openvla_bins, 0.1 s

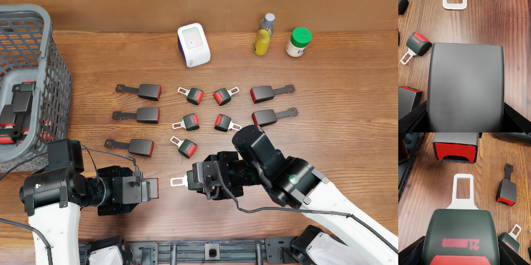R 6 111 686, -77 20 61, -11 -98 18, 51. L -148 137 687, 56 12 82, 9 98 -20, 49. Camera 888, 1 -35 -94

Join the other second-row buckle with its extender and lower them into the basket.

127 130 129 126 127 127 77 129 130 129 126 128 128 77
